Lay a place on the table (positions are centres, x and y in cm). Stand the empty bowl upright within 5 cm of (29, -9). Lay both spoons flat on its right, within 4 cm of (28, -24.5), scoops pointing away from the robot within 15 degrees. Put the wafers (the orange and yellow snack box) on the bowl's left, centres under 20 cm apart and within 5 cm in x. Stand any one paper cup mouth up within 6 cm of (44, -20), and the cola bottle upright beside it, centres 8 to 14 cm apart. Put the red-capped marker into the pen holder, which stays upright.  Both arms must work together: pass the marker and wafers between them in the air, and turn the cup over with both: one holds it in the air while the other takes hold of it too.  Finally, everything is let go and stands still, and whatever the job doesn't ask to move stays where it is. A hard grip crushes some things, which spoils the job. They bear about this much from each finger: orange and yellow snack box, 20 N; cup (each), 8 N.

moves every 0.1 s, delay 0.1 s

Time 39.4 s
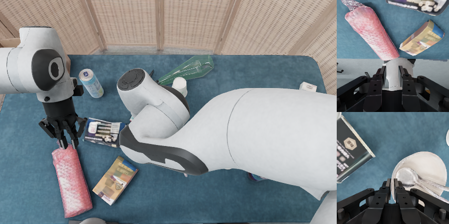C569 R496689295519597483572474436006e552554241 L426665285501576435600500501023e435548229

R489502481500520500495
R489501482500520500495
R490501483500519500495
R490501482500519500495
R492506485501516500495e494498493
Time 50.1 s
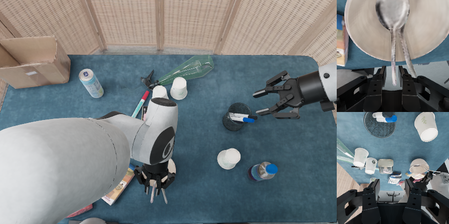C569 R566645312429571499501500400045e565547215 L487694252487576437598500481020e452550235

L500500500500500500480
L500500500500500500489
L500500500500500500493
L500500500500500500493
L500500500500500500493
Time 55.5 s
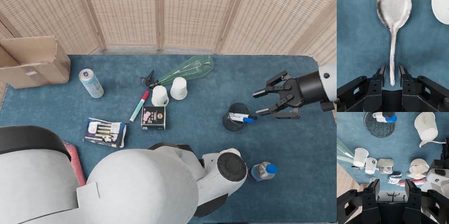C569 R566645312429571499501500400045e565547215 L537707250501599484600501509023e468557239

hold
hold
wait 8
L500486500
L500471500
L493460500497500500500
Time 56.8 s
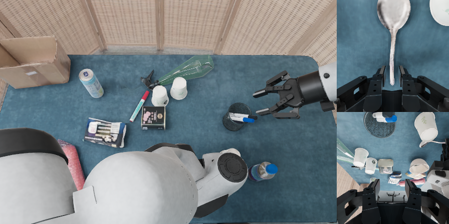C569 R566645312429571499501500400045e565547215 L537702250501599485600500509023e465555236

L486461501495500500500
L478476504491501499500
L476487506490501499500
L474494506489500499500
L474494507490500498500
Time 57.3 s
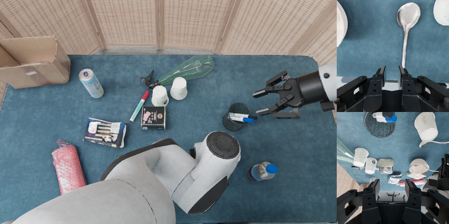C569 R566645312429571499501500400045e565547215 L527691253501596472600501509023e455549224

L473492505489501498500
L473492505489501498500
L474493507489500499500
L474493507489500499500
L474493506489501498500
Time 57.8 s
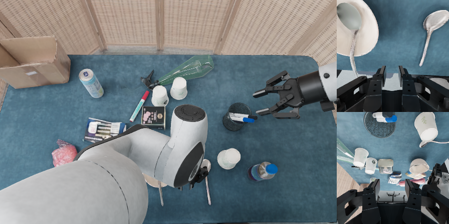C569 R566645312429571499501500400045e565547215 L512687256503589455600501509023e451548224

L475492507490501498500
L486495504494500499500
L488495503495501499500
L488496502494501499500
L483495505493500499500
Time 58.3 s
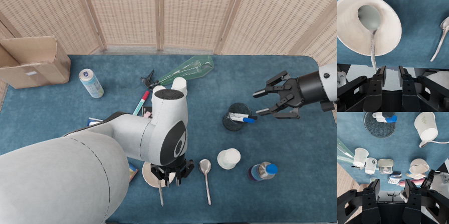C569 R566645312429571499501500400045e565547215 L503685258504583444600501508023e449548226

L490497505496500499500
L495498502497501499500
L495498500496501500500
L492498503496500500500
L493498504497500499500
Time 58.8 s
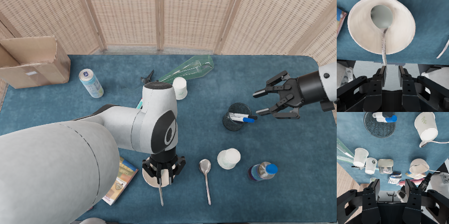C569 R566645312429571499501500400045e565547215 L497683260504579439600501508023e448548228

L495498502497501499500
L494498501496501499500
L494498503497500499500
L497499502
hold
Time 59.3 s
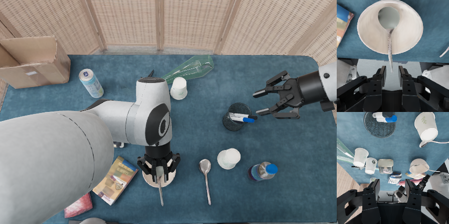C569 R566645312429571499501500400045e565547215 L494683262505576436600501509023e448549230

hold
hold
hold
hold
L500507494499495500500
L498515488499490500500
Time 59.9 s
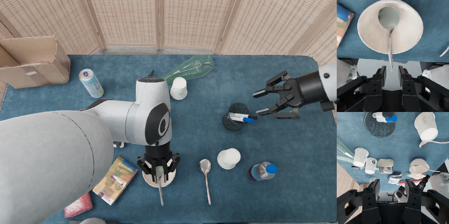C569 R566645312429571499501500400045e565547215 L495683261506576435599501511023e448549230

L497520484500490500500
L499517487501492500500
L502509493501496499500
L502507494
L501507494
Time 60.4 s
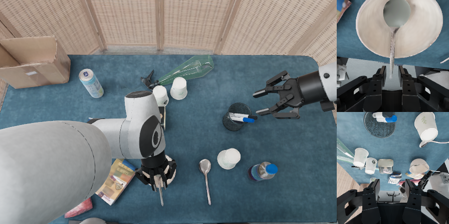C569 R566645312429571499501500400045e565547215 L494690255514576436598500522023e448549230

L502508494
L501506496
L501506497
L501506496
L502508495
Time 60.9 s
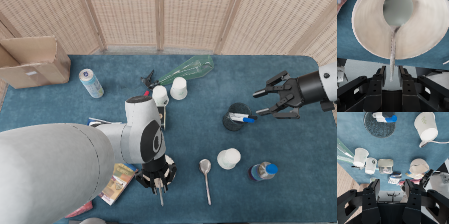C569 R566645312429571499501500400045e565547215 L494692253514576436598500522023e449549231

L502507495
L502505497
L501503499
hold
L500501500500499500477
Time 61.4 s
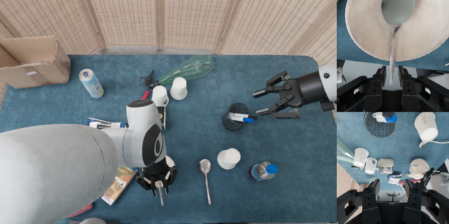C569 R566645312429571499501500400045e565547215 L495694251514576437598500522023e449549232

L500501500500499500477
L500501500500499500480
L500501500500500500489
L500501500500500500492
L500501500500500500492
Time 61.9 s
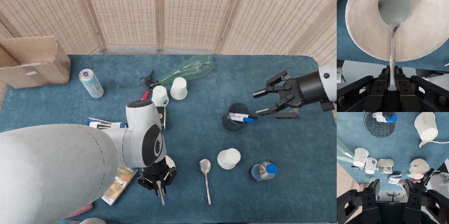C569 R566645312429571499501500400045e565547215 L495694251515576437597500523008e449549230

L500501500500500500492
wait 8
L500496501507500502492
L500492501514500504492
L499487499519500505492
L499486497518500505492
L501489499517500504492
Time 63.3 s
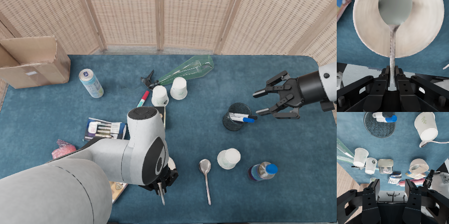C569 R566645312429571499501500400045e565547215 L495691252510589456597500523008e446547215

L504490499517501505492
L515493498515503503492
L524497497512506503492
L530501498508507502492
L530501499506507501492
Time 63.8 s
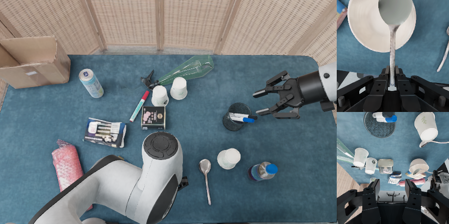C569 R566645312429571499501500400045e565547215 L504688251503597478599500514008e443548202

L528501499506506501492
L527501498506506501492
L529503498506507502492
L528506499506507501492
L521516501505505501492
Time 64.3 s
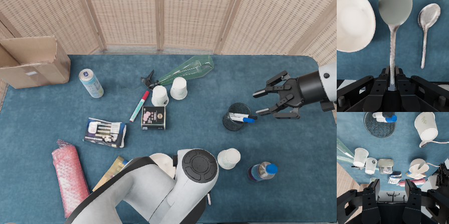C569 R566645312429571499501500400045e565547215 L519690250500599488600500501008e450548210

L513523500504503501492
L504526501
L502522502
L499517503
L500509502
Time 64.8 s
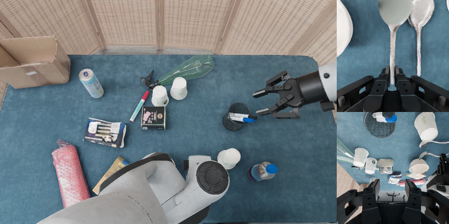C569 R566645312429571499501500400045e565547215 L522701250499600491600501498008e457550226

L500507501
L500506502
L500509501
L500507502
L500505502
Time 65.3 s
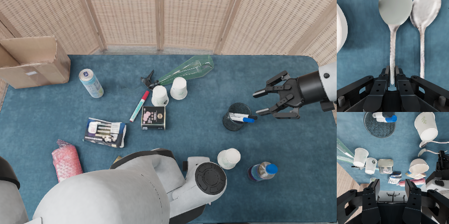C569 R566645312429571499501500400045e565547215 L522705250499600491600500498008e459552233

L500505501
L500507500
L500506501
L500502502
L499502501
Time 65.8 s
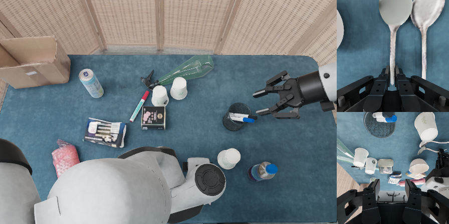C569 R566645312429571499501500400045e565547215 L522707250499600492600501498008e460553236

L499502501499499500515
L499502501499499500515
L499502501499499500515
L500499502500500500506
L500498502
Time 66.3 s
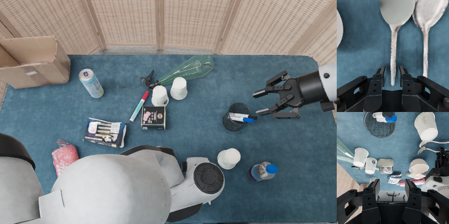C569 R566645312429571499501500400045e565547215 L522708250500600490600500499023e461553237

hold
hold
hold
hold
hold
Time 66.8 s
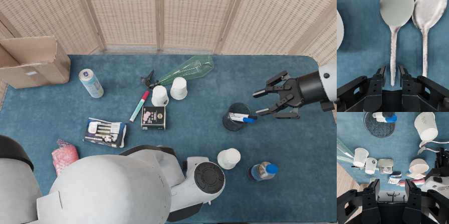C569 R566645312429571499501500400045e565547215 L522708250499600491600501499023e461553237

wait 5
L500500500500500500477
L500500499500500500477
L500500500500500500480
L500500500500500500490
L500500500500500500492
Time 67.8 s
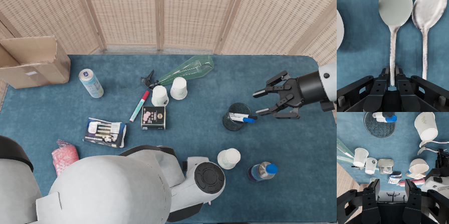C569 R566645312429571499501500400045e565547215 L522708250499600491600501499008e460553237

L500500500500500500492
L500500500500500500492
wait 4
L500499500500498500492
L500499500500496500492
L500499500500495500492
L500501499500494500492
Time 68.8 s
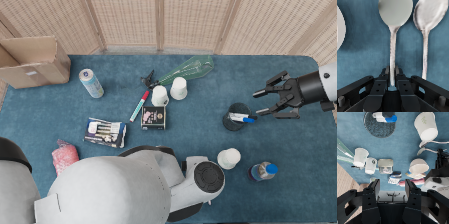C569 R566645312429571499501500400045e565547215 L522707250499600490600501503008e460553236

L501501499500496500492
hold
L501500500501500500515
L500500501501500500515
L501500500500500500515
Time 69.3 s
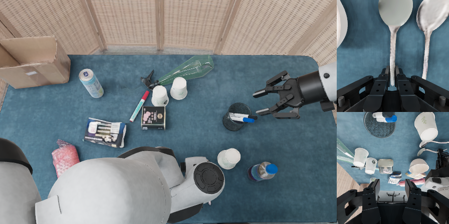C569 R566645312429571499501500400045e565547215 L522707250500600491600501506017e461553236

L500501500500500500506
hold
hold
hold
hold
